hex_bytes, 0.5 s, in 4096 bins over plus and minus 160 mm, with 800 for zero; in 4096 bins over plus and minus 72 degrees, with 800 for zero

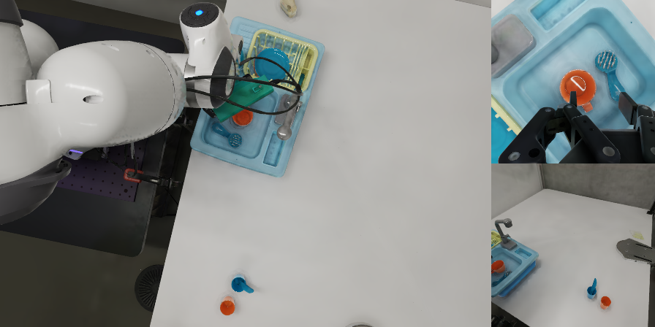R -31 917 195, 14 95 -29, -86 -4 -51, 56. Camera 1053, 0 100 6, 100 0 0

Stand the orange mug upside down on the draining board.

7DE7E5855805813828171
